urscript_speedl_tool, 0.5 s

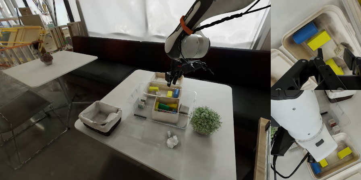R 190 432 680, -15 98 10, -83 -7 -55, 43. Camera 542, -4 56 83, 100 7 0

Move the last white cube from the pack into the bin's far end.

speedl(in_tool([-0.060, 0.087, 0.085, 0.01, 0.27, 0.83]), a=5)
rq_move(130)
